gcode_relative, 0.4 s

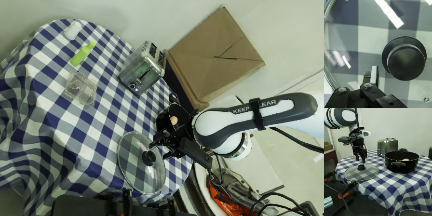R 352 -19 82, 0 0 -100, 22 98 0, 72. Camera 6 495 508, 63 -63 -45, -14 -67 73

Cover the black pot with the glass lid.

G91 G1 X0.0 Y0.0 Z0.0 A0.0 B0.0 C0.0 S72.1
